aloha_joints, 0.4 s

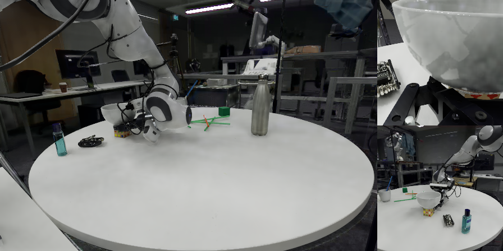R joints -13 57 11 -92 61 96 33, 565 210 46, -26 94 -20, 96 26 0, 74. Camera 65 -584 300, 74 61 -28, 63 -78 -3
[-0.222, 0.991, 0.199, -1.605, 1.064, 1.677, 0.579, 0.84]

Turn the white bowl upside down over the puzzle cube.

[-0.221, 0.958, 0.197, -1.626, 1.068, 1.677, 0.582, 0.39]
